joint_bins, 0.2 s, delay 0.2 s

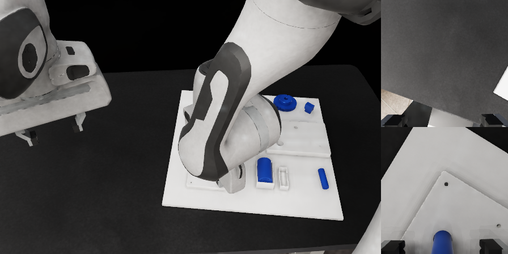R joints 16 23 4 -147 -11 169 -37, 403 -91 37, 0 -1 -100, 93 37 0, 60. L joints -5 -31 -5 -163 -4 132 19, 334 190 256, 0 -1 -100, 33 -94 0, 58. Camera -121 3 710, 70 -6 -71, -8 -100 0

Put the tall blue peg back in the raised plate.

128 129 128 129 128 128 128 64 128 128 128 128 128 128 128 189
